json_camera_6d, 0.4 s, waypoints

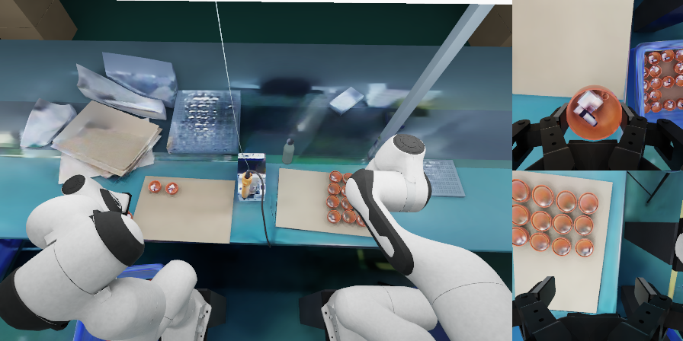R 346 99 895, -1 49 87, -1 87 -49, 85. L -527 190 1061, 1 46 89, -1 89 -46, 51. Camera 1141, 0 -47 -88
{"right": {"position": [0.346, 0.099, 0.895], "rotation": [1.000, 0.016, 0.003, -0.012, 0.870, -0.494], "gripper": 0.085}, "left": {"position": [-0.527, 0.190, 1.061], "rotation": [1.000, 0.003, -0.008, -0.006, 0.889, -0.458], "gripper": 0.051}}

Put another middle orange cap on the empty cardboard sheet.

{"right": {"position": [0.346, 0.099, 0.895], "rotation": [1.000, 0.016, 0.003, -0.012, 0.870, -0.494], "gripper": 0.085}, "left": {"position": [-0.411, 0.144, 1.113], "rotation": [0.991, 0.113, -0.067, -0.131, 0.872, -0.472], "gripper": 0.012}}
